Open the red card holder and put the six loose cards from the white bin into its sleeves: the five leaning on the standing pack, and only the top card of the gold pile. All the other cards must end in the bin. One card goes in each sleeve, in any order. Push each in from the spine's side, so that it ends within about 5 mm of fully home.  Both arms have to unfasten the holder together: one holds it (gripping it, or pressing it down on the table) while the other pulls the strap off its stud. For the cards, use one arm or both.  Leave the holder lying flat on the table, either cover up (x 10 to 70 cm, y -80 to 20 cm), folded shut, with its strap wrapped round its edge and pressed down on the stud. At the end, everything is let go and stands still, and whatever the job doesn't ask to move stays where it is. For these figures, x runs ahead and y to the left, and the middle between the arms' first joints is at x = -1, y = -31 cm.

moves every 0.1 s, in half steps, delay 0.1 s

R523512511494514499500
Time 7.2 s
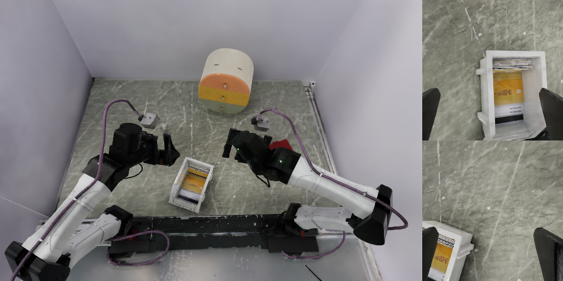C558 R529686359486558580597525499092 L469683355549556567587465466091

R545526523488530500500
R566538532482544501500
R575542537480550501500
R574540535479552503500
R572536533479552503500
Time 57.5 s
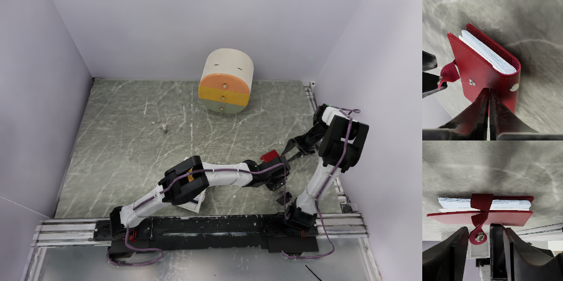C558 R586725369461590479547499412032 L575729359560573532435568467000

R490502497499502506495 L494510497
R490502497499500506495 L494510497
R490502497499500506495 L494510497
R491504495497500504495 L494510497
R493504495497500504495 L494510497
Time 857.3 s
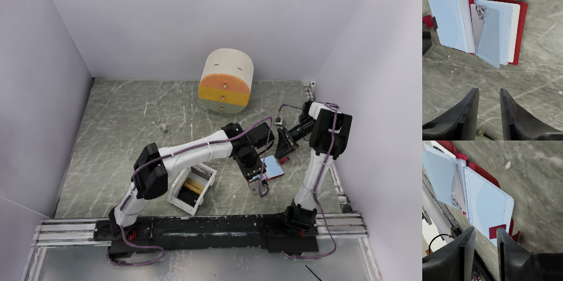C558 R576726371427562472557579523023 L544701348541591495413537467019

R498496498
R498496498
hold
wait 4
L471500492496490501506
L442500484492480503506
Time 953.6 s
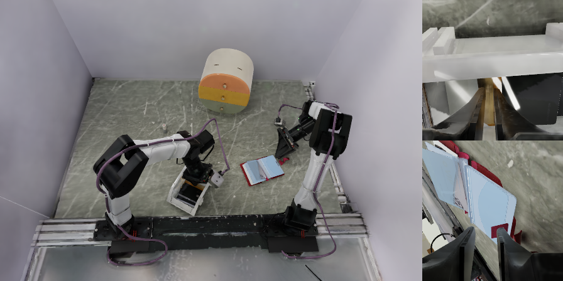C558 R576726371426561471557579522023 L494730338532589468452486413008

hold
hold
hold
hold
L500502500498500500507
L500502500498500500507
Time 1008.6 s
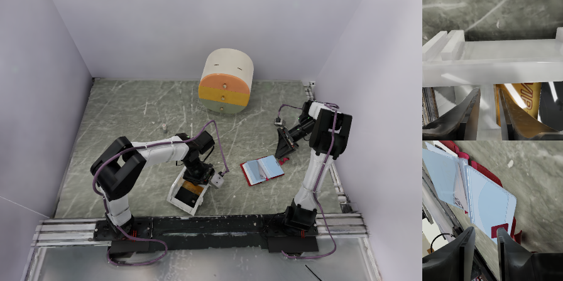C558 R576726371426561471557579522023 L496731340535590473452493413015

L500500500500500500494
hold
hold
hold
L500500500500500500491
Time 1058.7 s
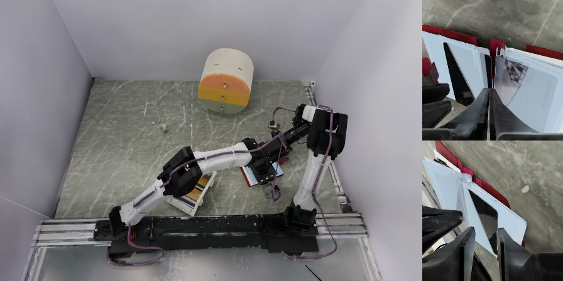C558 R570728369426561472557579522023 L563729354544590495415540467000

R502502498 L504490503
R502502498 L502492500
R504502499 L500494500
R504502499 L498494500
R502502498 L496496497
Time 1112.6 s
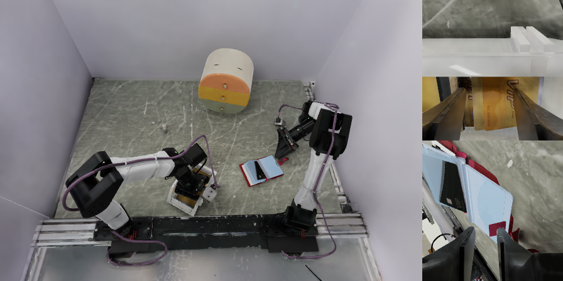C558 R576726371426561471557579522023 L491730330539590480451501413046

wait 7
L502496502
L502492502
L502490500
L502486502
L504480503
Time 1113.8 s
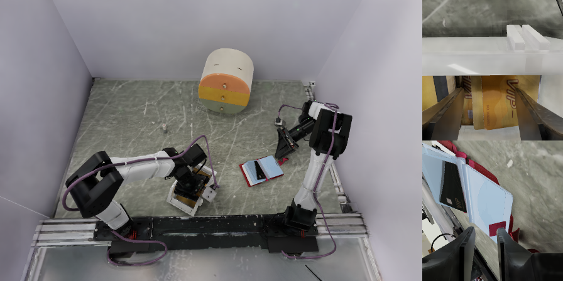C558 R576726371426561471557579522023 L490730329537590479451500413046

L505474505
L509468507502500498500
L511462510
L512468512498500498488
L510478514494498501488
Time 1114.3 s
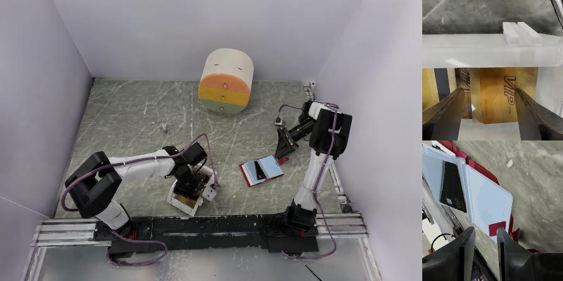C558 R576726371426561471557579522023 L490727329536591478451498413043

L510484514490500503480
L510492514487500504488
L506500511483500506480
L507500507483502506487
L509498507483502504480
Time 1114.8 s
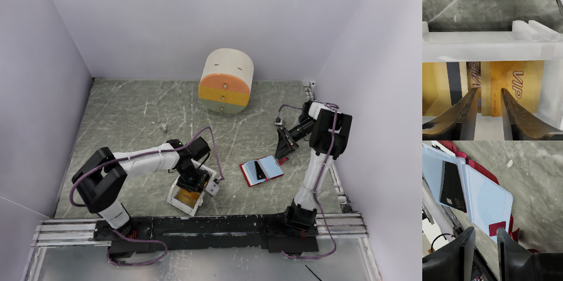C558 R576726371426561471557579522023 L491725332533591473453491412012

L509496509483502504487
L507498505488502502494
L506500503490502499500
L503502496494502497500
L504502499494502497500
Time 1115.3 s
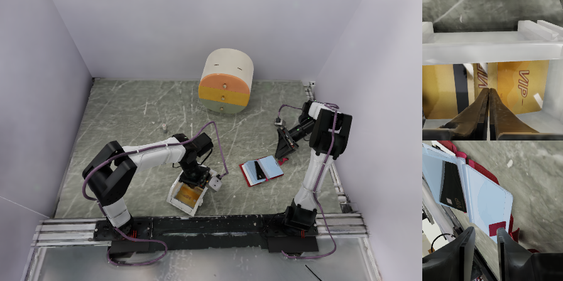C558 R576726371426561471557579522023 L492725333530590469453486413000

L504502499
L504502499
L504502499
L504502501
L504502501
L504500503
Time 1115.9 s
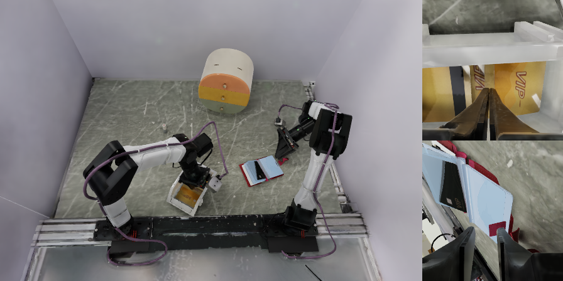C558 R576726371426561471557579522023 L492726332530589467453484413000

L506496503
L506496503
L502498502
hold
hold
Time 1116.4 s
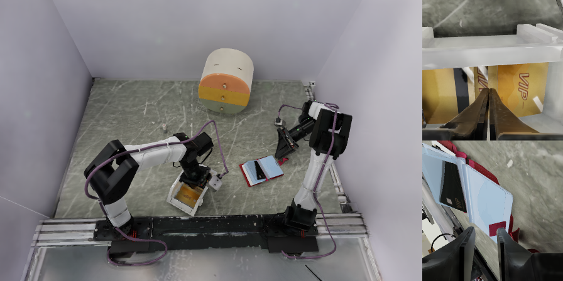C558 R576726371426561471557579522023 L492726333532589467452484413000

hold
L498504500
L496506497
L496508497
L493510495
L493510495
L493512495
L493514495
L493516495
L493518495
L493518495
L495518495
L495516495
L494514497
L495514495
L495514495
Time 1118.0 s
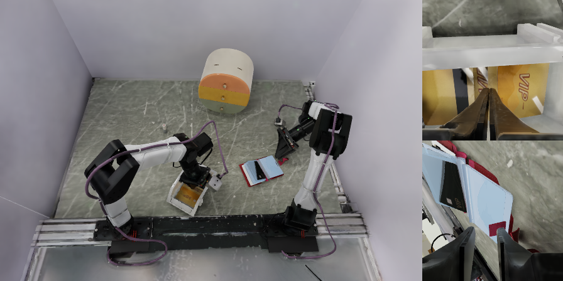C558 R576726371426561471557579522023 L492727333531589467452484413000

L494512497
L498506500
hold
hold
hold
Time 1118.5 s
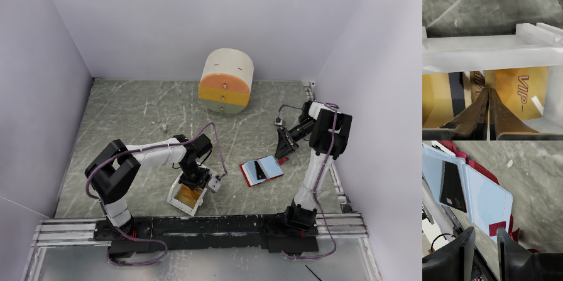C558 R576726371426561471557579522023 L492728332531589466452484414000

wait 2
L498502500
L498504500
L500506500
L500508500
L502508502
L502508502
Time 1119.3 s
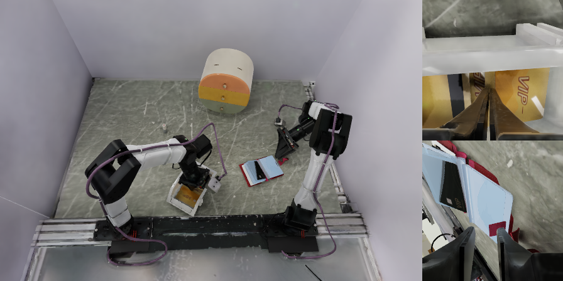C558 R576726371426561471557579522023 L491729332531589466452484414000

L502506502
L502506502
L500504500
hold
hold
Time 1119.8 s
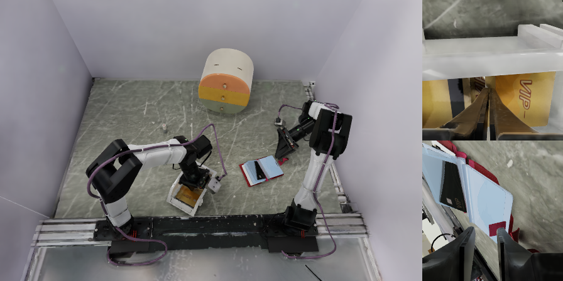C558 R576726371426561471557579522023 L492730332531589466452484414000

hold
hold
L502500502500500500514
L500500502500500500507
L500500500500500500505
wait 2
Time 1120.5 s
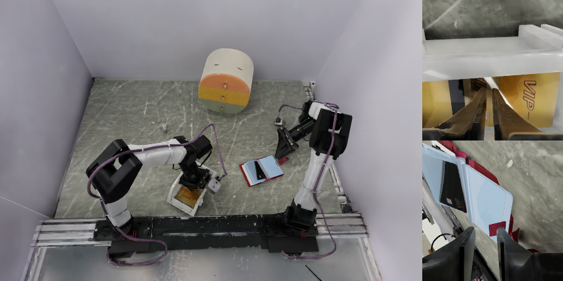C558 R576726371426561471557579522023 L492730332531589466452484414003

hold
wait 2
L500500500500500500505
L500500500500500500505
hold
hold
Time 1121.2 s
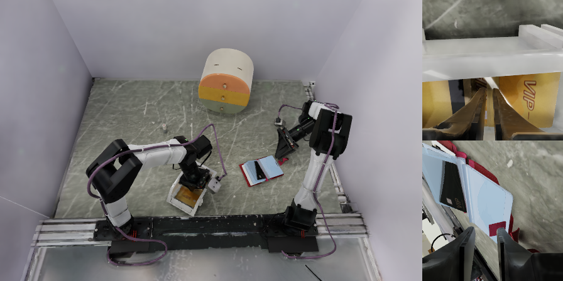C558 R576726371426561471557579522023 L492730332531589466452484414006

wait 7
L500500500500500500508
L500500500500500500508
L500500500500500500505
hold
hold
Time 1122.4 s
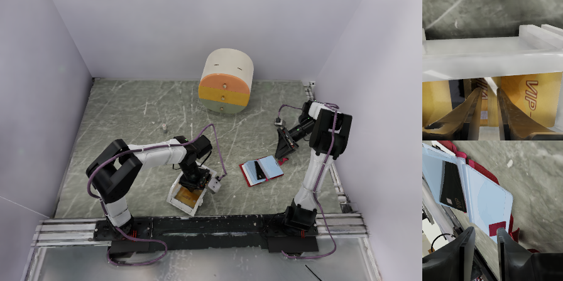C558 R576726371426561471557579522023 L492730332531589466452484414013

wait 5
L500498500
L500496500
L500494502
L500490502
L500486502
L502482502
L503478505
L505476505
L505476505
L507476505
L507478505503500496494
L508478503505500497494
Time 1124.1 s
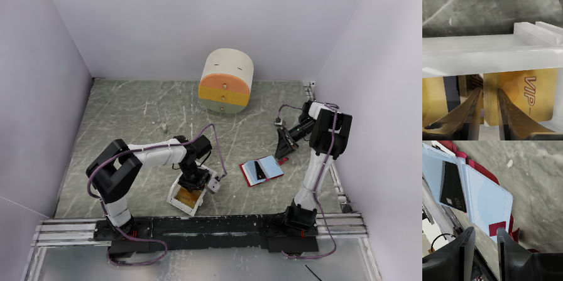C558 R576726371426561471557579522023 L491729331530589465453482414011

L508478503505500497489
L506478501505500497494
L506480503
L506484501
L506486501
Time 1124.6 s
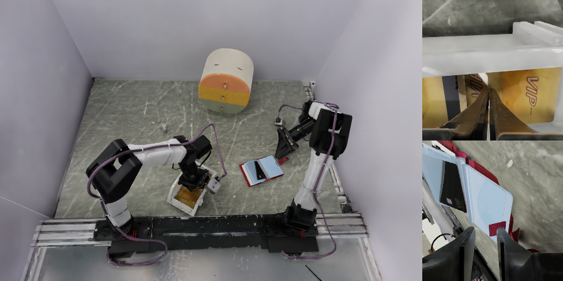C558 R576726371426561471557579522023 L491729331530589465453482414000

L506488501
L504488501
L504488499
L504488499
L504488499
L504488499
L502488500
L502488502
L502492500
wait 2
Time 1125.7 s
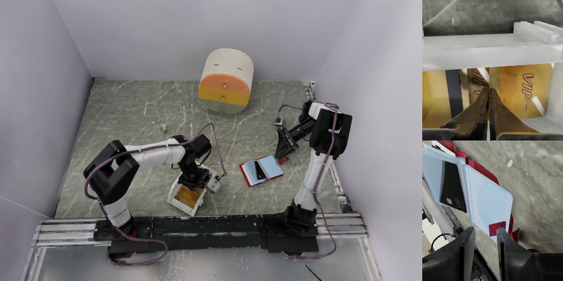C558 R576726371426561471557579522023 L491728332531589466452484413000

hold
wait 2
L496500497
L495498495
L495500495
L497500495
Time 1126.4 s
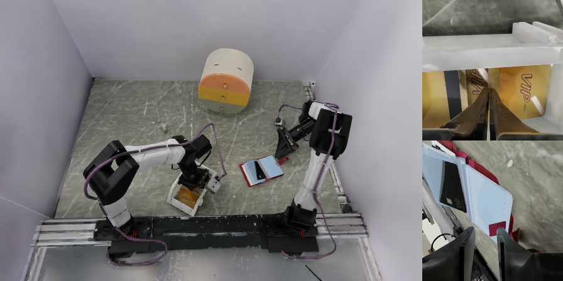C558 R576726371426561471557579522023 L491728331531589467453484413000

L498502498
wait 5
L502504502
L502504502
L503506505
L503508505
L503508505
L503510505
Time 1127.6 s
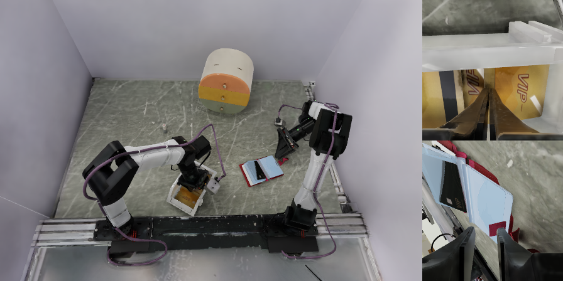C558 R576726371426561471557579522023 L490728331531589466453484413000

L503510505
L503512505
L503510507
L505510507
L505510509
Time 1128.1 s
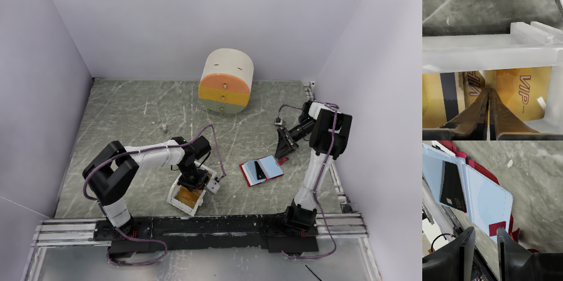C558 R576726371426561471557579522023 L490729331531589467453484413000

L506510511
L508510513
L510510516
L510512518
L511510520
L513508520
L514506518
L512506518
L512504518
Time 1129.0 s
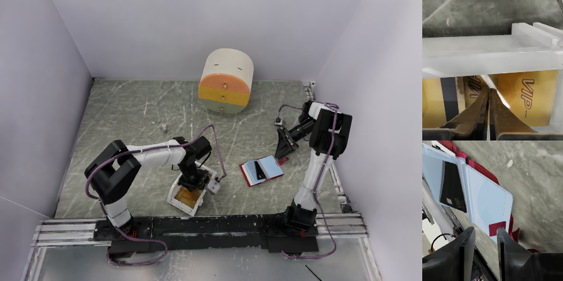C558 R576726371426561471557579522023 L491730331530589466453483413000

L512504518
L510504516
L505504511
L501502506
hold
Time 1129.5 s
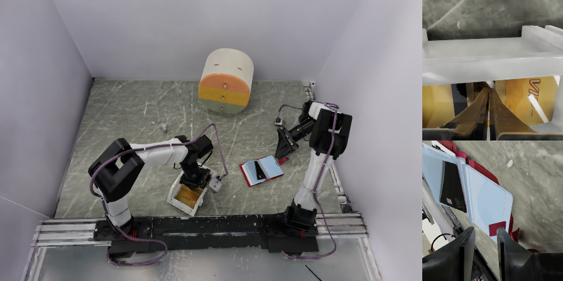C558 R576726371426561471557579522023 L492730333530589466453483413000

hold
hold
hold
L502496502
L502492502
L500484500
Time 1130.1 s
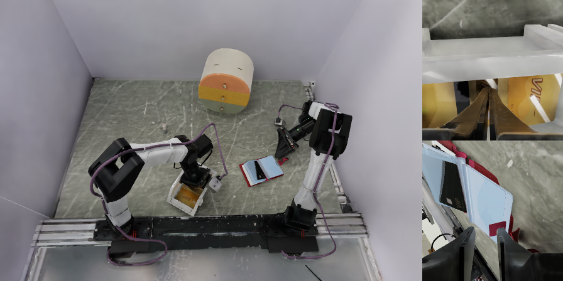C558 R576726371426561471557579522023 L492730334531589467452484414000

L498478498
L492482489
L486486482
L481490475
L480490471
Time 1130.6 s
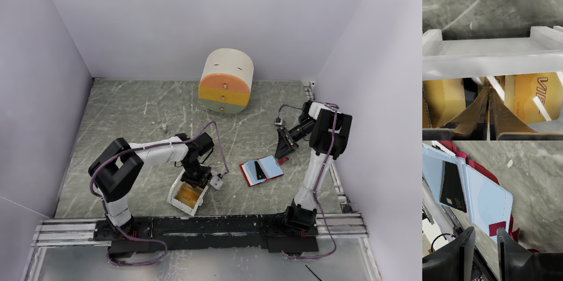C558 R576726371426561471557579522023 L493729334532589467452485413000

L480490471
L482494471
L483496475
L483500477
L485502478
